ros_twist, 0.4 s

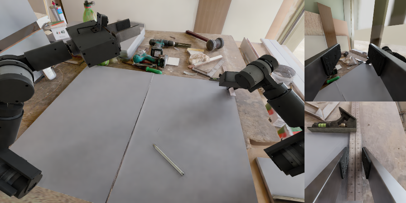R 676 -445 36, 55 -21 -81, -29 -96 5, 23. L 597 24 366, 49 -87 8, -87 -50 0, 50. Base. Head -5 45. Camera 152 -6 526, 68 -5 -73, -7 -100 -1

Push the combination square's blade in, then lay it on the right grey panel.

right_twist: {linear: {x: -0.001, y: -0.002, z: 0.001}, angular: {x: -0.01, y: 0.00, z: 0.00}}
right_gripper: {position: 0.038}
left_twist: {linear: {x: 0.000, y: 0.000, z: 0.000}, angular: {x: 0.00, y: 0.00, z: 0.00}}
left_gripper: {position: 0.050}
cmd_vel: {linear: {x: 0.000, y: 0.000}, angular: {z: 0.000}}
head: {pan: 0.00, tilt: 0.00}
